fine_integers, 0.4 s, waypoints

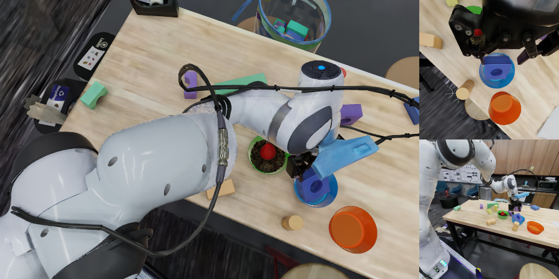R 558 -371 84, -20 -39 -90, 85 -52 4, 89. Camera 274 -230 876, 25 17 -95, 55 -83 0
55779,-37126,8398,24774,13771,-5403,8920

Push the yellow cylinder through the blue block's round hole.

56280,-27487,11721,28480,9277,-268,8920
